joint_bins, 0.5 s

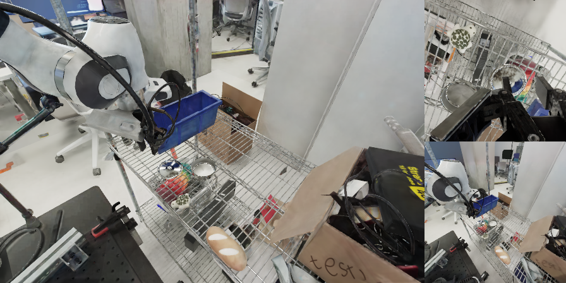R joints 9 9 12 -136 -2 147 -6, 487 197 194, 6 4 -100, -49 87 0, 36. Camera 318 -260 636, 51 54 -67, 75 -66 3

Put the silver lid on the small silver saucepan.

132 169 127 161 110 126 115 107
